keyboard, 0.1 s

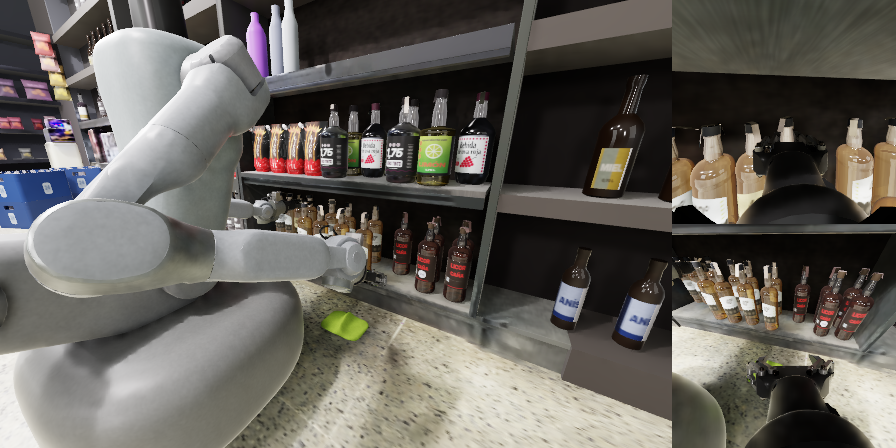R 89 390 688, 27 59 76, 95 -3 -32, 97. L -135 280 1352, 69 0 72, 72 0 -69, 28. Camera 517, 0 29 96, 100 0 0

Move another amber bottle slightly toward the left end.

L> f2 x28
